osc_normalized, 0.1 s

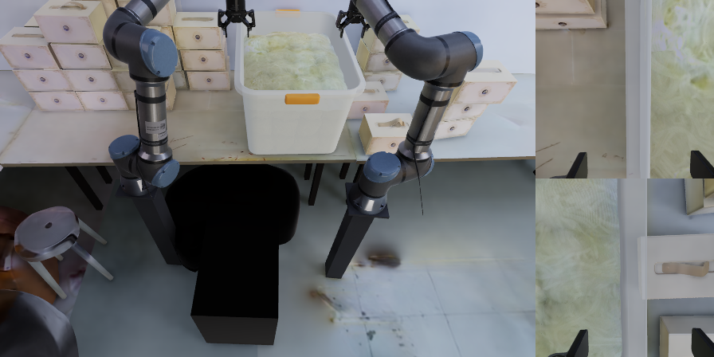R 549 -367 402, 0 0 -100, 11 -99 0, 87. L 492 112 402, 0 0 -100, 12 -99 0, 87. Camera -777 -98 1057, 63 3 -78, 8 -100 2

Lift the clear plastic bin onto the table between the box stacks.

[0.000, 0.000, 0.009, 0.000, 0.000, 0.000, -0.99, -0.001, 0.000, 0.009, 0.000, 0.000, 0.000, -0.99]
